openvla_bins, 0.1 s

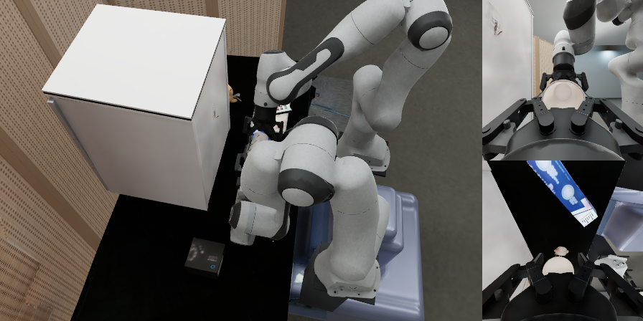R 72 -60 1363, -9 87 49, 98 16 -10, 75. L 61 -42 1319, 18 -95 27, 98 16 -10, 63. Camera 1317, 0 -52 -85

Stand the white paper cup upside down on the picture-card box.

128 128 128 128 128 128 226 128 128 128 128 128 128 189
